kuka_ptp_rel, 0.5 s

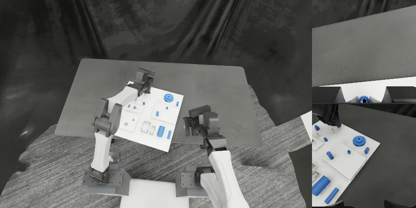R joints 6 48 39 -32 -11 -9, 246 -201 138, 72 26 -64, 34 -94 0, 74. L joints -21 128 94 -7 1 0, 535 43 40, 70 -28 -65, -37 -93 1, 18. Camera -92 -14 961, 49 0 -87, 2 -100 1

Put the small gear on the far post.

L: PTP_REL {A1 0.05, A2 0.88, A3 0.46, A4 0.40, A5 0.04, A6 0.03}
L: GRIP(0.0)
